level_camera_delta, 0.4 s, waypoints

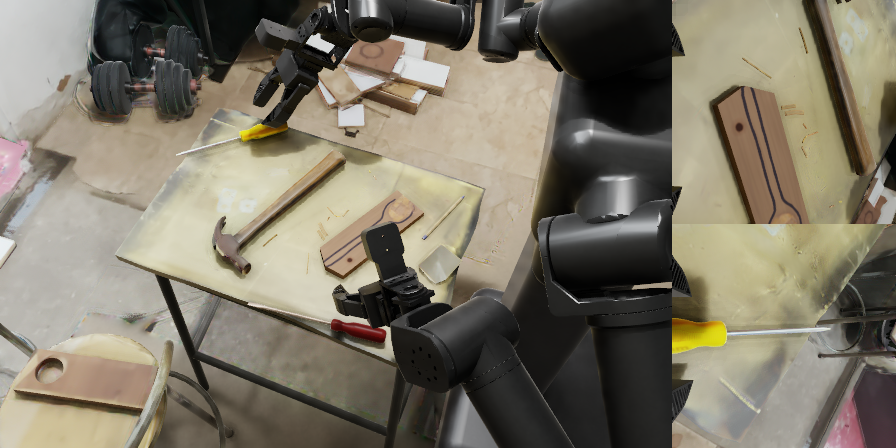R -148 965 944, -61 76 -21, -33 0 94, 56. L 48 942 536, -26 71 65, 93 -1 37, 83. Camera 1023, 0 82 57, 100 0 0

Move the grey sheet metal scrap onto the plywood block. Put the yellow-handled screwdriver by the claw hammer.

R495502502501498498499 L530506520480531496498
